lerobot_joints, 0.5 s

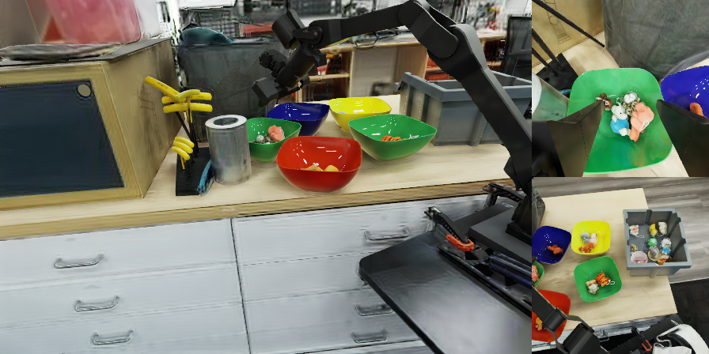R joints 23 133 122 -34 0 -4, 573 243 170, 66 28 -69, 44 -90 5, 62. Camera -187 581 387, 81 -33 -48, -41 -91 -6
{"j1.pos": 22.9, "j2.pos": 132.6, "j3.pos": 122.3, "j4.pos": -33.7, "j5.pos": -0.1, "j6.pos": -4.4, "grip.pos": 72}

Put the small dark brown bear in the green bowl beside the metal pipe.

{"j1.pos": 22.9, "j2.pos": 131.2, "j3.pos": 123.0, "j4.pos": -35.8, "j5.pos": -0.1, "j6.pos": -4.4, "grip.pos": 72}
